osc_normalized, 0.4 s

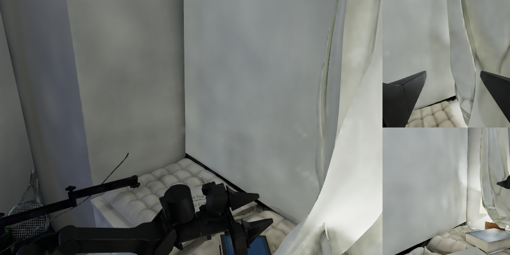R 659 -117 358, 93 -32 19, -33 -94 0, 86. Camera 215 -614 864, 43 80 -42, 88 -47 0

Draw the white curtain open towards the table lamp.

[-0.121, 0.012, 0.078, 0.018, 0.029, -0.077, -1.00]
